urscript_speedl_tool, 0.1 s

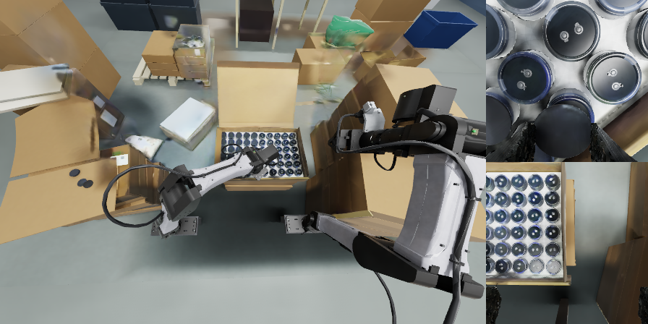R 348 418 221, -3 90 43, 100 4 1, 94. L 71 677 197, 14 98 14, 72 0 -70, 39. Camera 752, 1 94 34, 100 -1 0

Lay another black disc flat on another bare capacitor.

speedl(in_tool([0.000, 0.000, 0.000, 0.00, 0.00, 0.00]), a=5) # right
rq_move(0) # right
speedl(in_tool([0.002, 0.003, -0.001, 0.00, 0.00, 0.00]), a=5) # left
rq_move(160) # left
